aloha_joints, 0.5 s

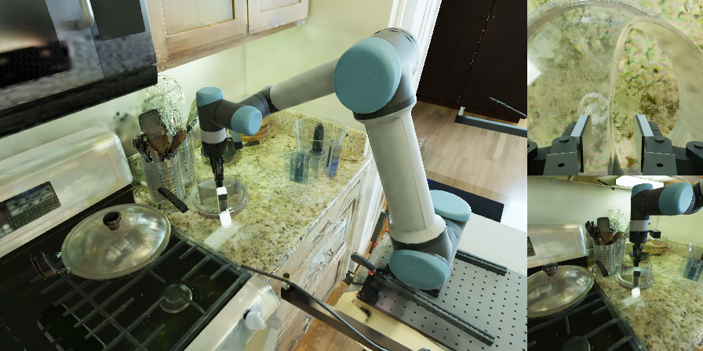R joints -177 -64 94 -119 -90 130, 619 166 106, -1 0 -100, -80 60 1, 30. Camera -47 757 755, 51 -63 -59, -78 -63 0
[-3.091, -1.112, 1.634, -2.085, -1.569, 2.261, 0.35]

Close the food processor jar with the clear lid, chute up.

[-3.092, -1.112, 1.634, -2.085, -1.569, 2.260, 0.00]
